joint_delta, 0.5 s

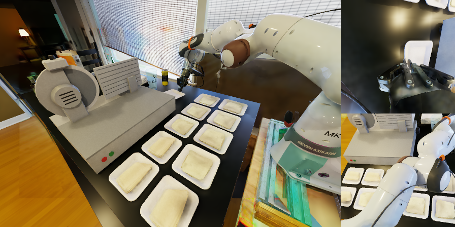R joints -24 74 -16 -42 42 98 -32, 696 -276 30, 6 48 -87, 16 86 48, 12. Camera 198 494 473, 50 -63 -59, -80 -60 -4

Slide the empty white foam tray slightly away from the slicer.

R505501498497499518491500
